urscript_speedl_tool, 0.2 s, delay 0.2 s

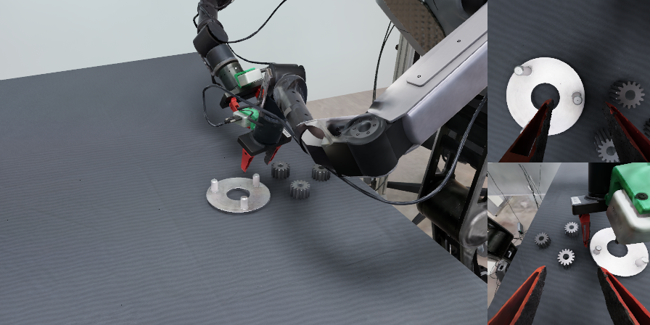R 33 564 1191, 49 59 -64, -84 10 -54, 55. L 30 621 1091, -22 93 28, 79 0 61, 60. Camera 685, 0 49 87, 100 0 0

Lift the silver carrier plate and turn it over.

speedl(in_tool([0.002, -0.001, -0.001, 0.01, 0.02, 0.02]), a=5) # right
rq_move(112) # right
speedl(in_tool([0.003, -0.002, -0.002, 0.00, 0.00, 0.00]), a=5) # left
rq_move(101) # left
